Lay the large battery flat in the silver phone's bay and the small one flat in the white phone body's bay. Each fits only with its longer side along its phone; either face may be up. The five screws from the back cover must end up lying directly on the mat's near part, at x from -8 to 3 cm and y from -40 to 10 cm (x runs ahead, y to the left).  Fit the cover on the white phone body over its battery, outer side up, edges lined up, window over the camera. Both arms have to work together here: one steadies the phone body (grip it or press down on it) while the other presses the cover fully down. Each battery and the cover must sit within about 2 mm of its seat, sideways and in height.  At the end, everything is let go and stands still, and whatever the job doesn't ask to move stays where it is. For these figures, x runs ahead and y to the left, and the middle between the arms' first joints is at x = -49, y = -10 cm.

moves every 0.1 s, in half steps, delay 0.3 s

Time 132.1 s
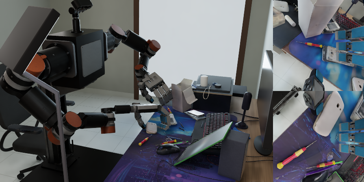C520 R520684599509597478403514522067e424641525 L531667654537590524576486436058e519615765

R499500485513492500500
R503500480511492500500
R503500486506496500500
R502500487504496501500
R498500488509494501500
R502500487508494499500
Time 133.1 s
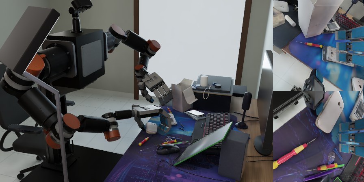C520 R519683594509599495402510514067e425638515 L531667654537590524576486436058e519615765

R499504496504496501500
R502506493
R502506493502498499500
R501504496
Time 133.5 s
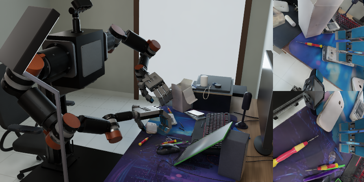C520 R519684593509600498401509512067e426636512 L531667654537590524576486436058e519615765

R501504496500498500500
R499504498503498501500
R501504496
R501502496502498499500
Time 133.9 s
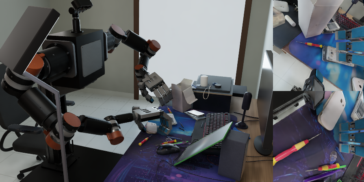C520 R519685592509600500401509511067e426635511 L531667654537590524576486436058e519615765

R501502496
R502504493502498499500
hold
R501504497500500500493
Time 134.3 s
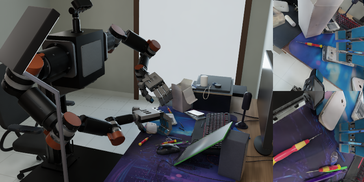C520 R519685591509600501401509510067e427634510 L531667654537590524576486436058e519615765

R500504500500500500493
R501504502
R499504503
hold
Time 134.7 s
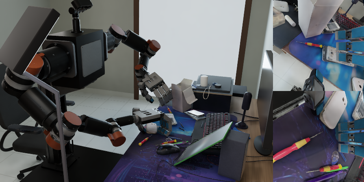C520 R520686591509600502401509510059e428633509 L531667654537590524576486436058e519615765

hold
R500500500
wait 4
R500500500499500503500
hold
hold
hold
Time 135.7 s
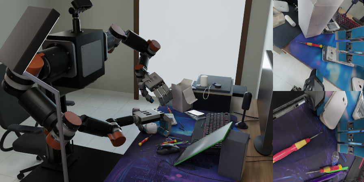C520 R520687591508600502401508510059e428633510 L531667654537590524576486436058e519615765

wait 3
R500500500499500503500
hold
hold
R500502500
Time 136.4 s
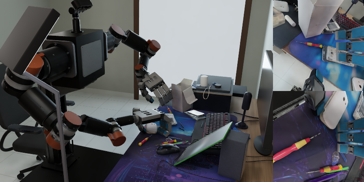C520 R520686591507600502401507510059e428633510 L531667654537590524576486436058e519615765

hold
hold
hold
hold
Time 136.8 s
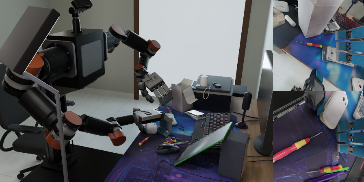C520 R520686591507600502401507510059e428633510 L531667654537590524576486436058e519615765

R500502500501500502488 L500500500500500500540
R500502500501500502488 L500500500500500500540
R499500498 L500500500500500500540
L500500500500500500540
L500500500500500500531
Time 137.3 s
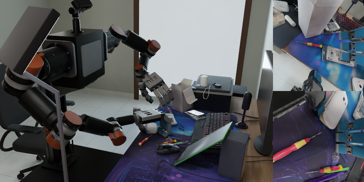C520 R520687591506600502401506510046e428633510 L531667654537590524576486436094e519615765

L500500500500500500514
L500500500500500500505
hold
hold
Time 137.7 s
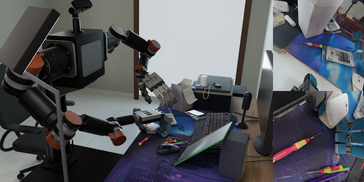C520 R520686591506600502401506510047e428633510 L531667654537590524576486436138e519615765

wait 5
R498500501500500500511
R498498501500500500511
R498496501500500500516
R498494501500500500513
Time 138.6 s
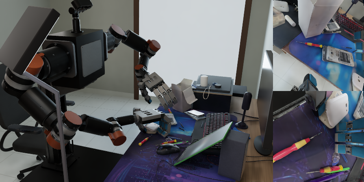C520 R520686591506600502401506509052e428633509 L531667654537590524576486436139e519615765

R497492499500500500506
R496490499
R498494501
hold
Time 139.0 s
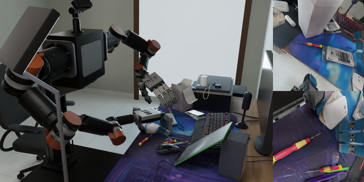C520 R519685591506600502401506509067e428633509 L531667654537590524576486436139e519615765

hold
hold
hold
R500490513494506506500
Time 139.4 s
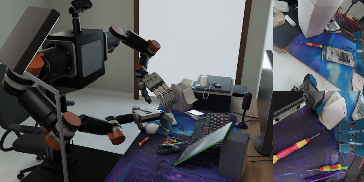C520 R519685591506600502401506510067e427634510 L531667654537590524576486436139e519615765

R503482525485514512500
R502484535490514512500
R505494537490514514500
R504496528495510510500
R501494527495508508500
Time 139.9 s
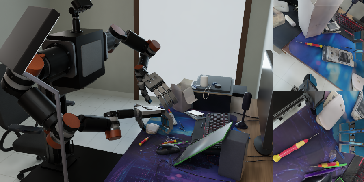C520 R520682594500600491402502517068e426637516 L531667654537590524576486436139e519615765

R504498522490508508500
R504498522492508507500
R503498514495506504500
R501502508
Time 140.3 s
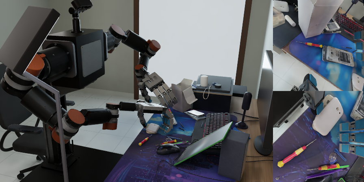C520 R521682599492599485403496525069e429637525 L531667654537590524576486436139e519615765

R500510500e507492495
R500508500e508490493
R497504499
R492502503
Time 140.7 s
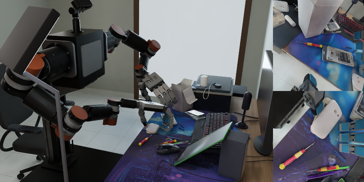C520 R521683601490598484404494528069e431635530 L531667654537590524576486436139e519615765

R491502505
R492500507
R496500506
R496500506
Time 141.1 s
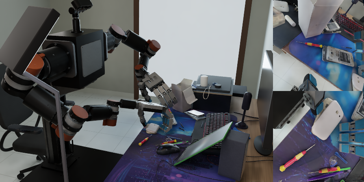C520 R520683601490598483404495528069e431635529 L531667654537590524576486436139e519615765

R496500506e508492497
R496500506e509490497
R496500501
R494500502
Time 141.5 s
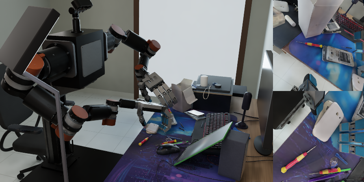C520 R519683603490598484404494528069e431635530 L531667654537590524576486436139e519615765

R496500501
R496500501
R497500503
R497500503
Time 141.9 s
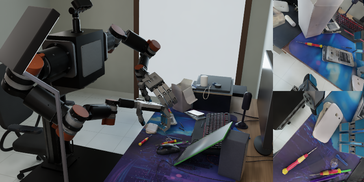C520 R518683603490598483404495527069e432634529 L531667654537590524576486436139e519615765

R495500504
R496500501
R496500501
R497500503
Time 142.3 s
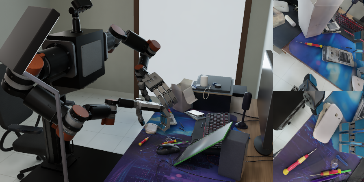C520 R518683604490598483404495528069e432634529 L531667654537590524576486436139e519615765

R501500502e508492497
R504500501e509490497
R506498498
hold
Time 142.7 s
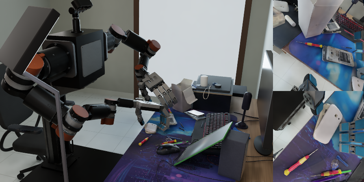C520 R517683604490598484404494528069e432634530 L531667654537590524576486436139e519615765

hold
hold
hold
hold
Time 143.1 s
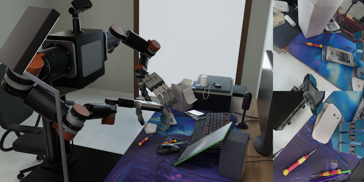C520 R518683604490598483404495528069e433633529 L531667654537590524576486436139e519615765

R502500493502500499500
R502502487504502499500
R500502483
R499502485501502497500
R500502487
R500504487501502497500
R499502492
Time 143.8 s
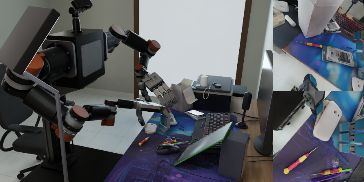C520 R518683601491599485404496529069e432634527 L531667654537590524576486436139e519615765

R500502494
R502502493502500499500
R501502491
R499502492
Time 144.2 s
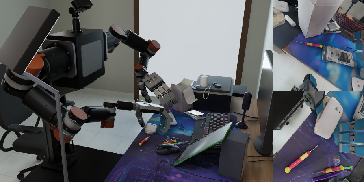C520 R518683600492599486404497529069e431635525 L531667654537590524576486436139e519615765

R500502494502502499500
R500502494
R500502494
R501502496
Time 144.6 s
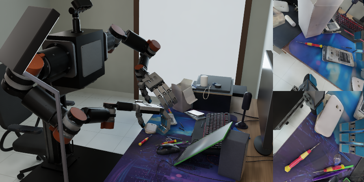C520 R518683598493599487405497530069e430635524 L531667654537590524576486436139e519615765

R501502496501500497500
R501500496
R500502494
R501502496
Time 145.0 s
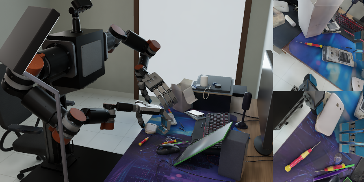C520 R518684597494599488405498530069e430635523 L531667654537590524576486436139e519615765

hold
R499502498
R499504498
hold
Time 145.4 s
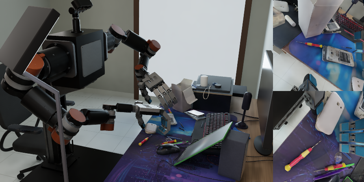C520 R518684596494599488405498530069e429636522 L531667654537590524576486436139e519615765

R502504499502502499490
R502504499502502499490
Re508492497
Re508492497
hold
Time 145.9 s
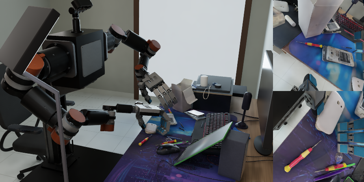C520 R519685596494599489405498531057e429636522 L531667654537590524576486436139e519615765

hold
hold
hold
hold
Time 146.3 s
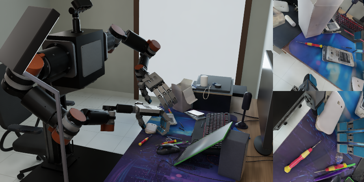C520 R519685596494599489405498531057e430635522 L531667654537590524576486436139e519615765

R502500499500500500489
R502500499500500500489
hold
R500502500499500503500
hold
